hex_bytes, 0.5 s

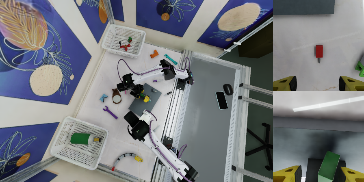R 28 796 155, 36 89 -27, 53 5 85, 34. L 18 717 -72, 1 100 -2, 84 -2 -55, 43. Camera 847, -1 97 23, 100 1 0

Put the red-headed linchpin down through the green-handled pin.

80780280B8127E88099EC79283297C80C7058098A2
